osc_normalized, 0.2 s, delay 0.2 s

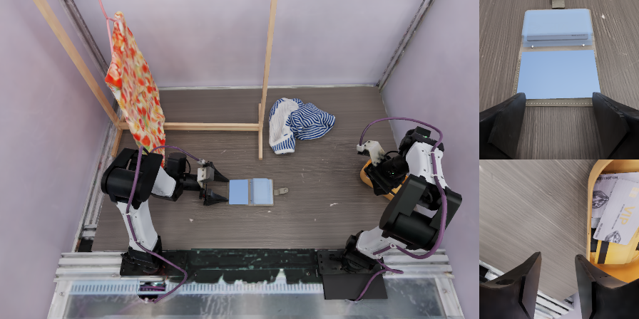R 219 -421 93, 15 18 -97, 66 -75 -3, 36. L 249 86 28, -1 -98 -19, -100 1 0, 71. Camera -169 20 968, 50 1 -87, -1 -100 -2

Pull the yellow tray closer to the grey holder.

[0.009, -0.036, -0.017, -0.005, 0.000, 0.008, 0.18, 0.000, 0.000, 0.000, 0.000, 0.000, 0.000, -0.61]
